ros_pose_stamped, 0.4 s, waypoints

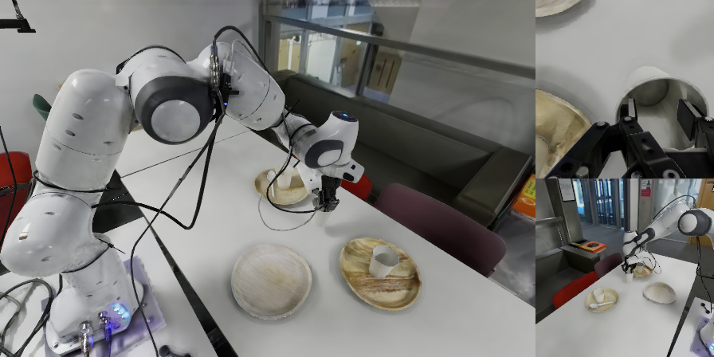R 650 -137 130, 0 1 -100, 42 91 1, 44. Camera 100 -523 765, 48 61 -63, 80 -60 3
pose: {position: {x: 0.6503, y: -0.1372, z: 0.1302}, orientation: {x: -0.217, y: -0.976, z: -0.006, w: 0.003}}
gripper: {position: 0.0441}

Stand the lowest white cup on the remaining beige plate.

pose: {position: {x: 0.5197, y: -0.1653, z: 0.1334}, orientation: {x: -0.409, y: -0.912, z: 0.002, w: 0.002}}
gripper: {position: 0.0437}
